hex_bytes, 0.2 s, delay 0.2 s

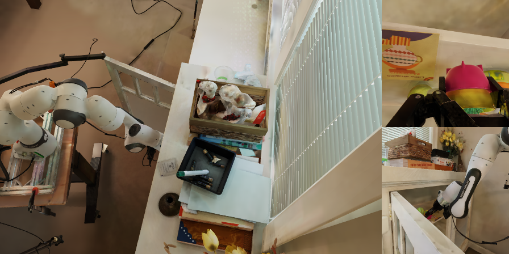R -36 1478 604, 66 75 -1, 0 1 100, 56. Camera 1150, 0 89 45, 100 -1 0

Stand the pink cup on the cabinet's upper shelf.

7F77FE84A7F27DA7F5CF0
